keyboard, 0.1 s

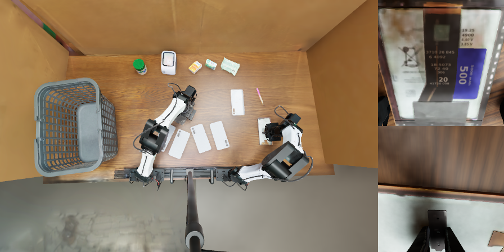R 468 1001 106, -2 100 4, 8 5 -100, 14. L -38 1005 230, -2 100 -4, 88 0 -47, 95. Camera 1019, 0 99 15, 100 0 0

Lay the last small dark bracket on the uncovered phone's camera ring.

R> x4 L> d1 r3 w2 l1
